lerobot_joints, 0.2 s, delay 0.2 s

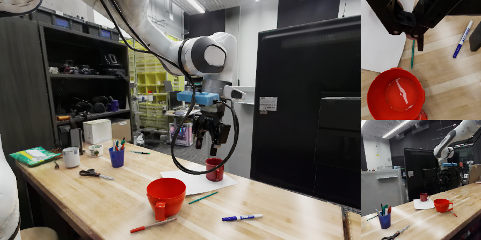R joints -7 0 -14 -117 2 108 0, 476 -172 228, -15 10 -98, -36 -93 -3, 64. Camera -33 -417 435, 82 54 -19, 55 -83 -1
{"j1.pos": -7.3, "j2.pos": -0.4, "j3.pos": -13.5, "j4.pos": -116.7, "j5.pos": 1.9, "j6.pos": 107.7, "j7.pos": -0.5, "grip.pos": 73}

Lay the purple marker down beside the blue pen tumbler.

{"j1.pos": -9.2, "j2.pos": 5.1, "j3.pos": -15.4, "j4.pos": -117.3, "j5.pos": 3.0, "j6.pos": 117.1, "j7.pos": 5.7, "grip.pos": 57}
